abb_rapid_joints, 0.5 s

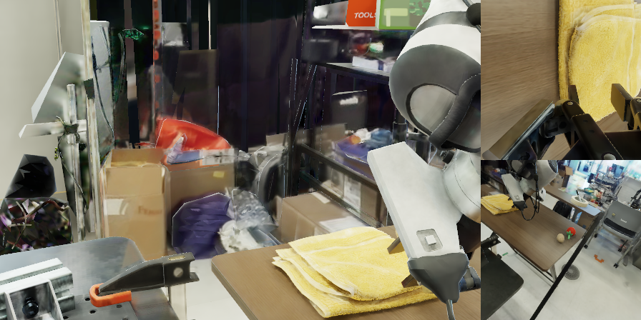R joints -3 49 5 -101 56 135 -46, 616 138 60, 0 65 -76, 0 76 65, 39. Camera 212 -397 376, 33 90 -28, 94 -34 0
MoveAbsJ [-3.1,49.4,5.0,-101.0,56.4,135.0,-46.1], vmax, fine, tool0;
g_MoveTo 39.4;

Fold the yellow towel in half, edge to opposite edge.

MoveAbsJ [-3.1,49.9,5.1,-102.6,58.0,136.8,-47.7], vmax, fine, tool0;
g_MoveTo 40.3;
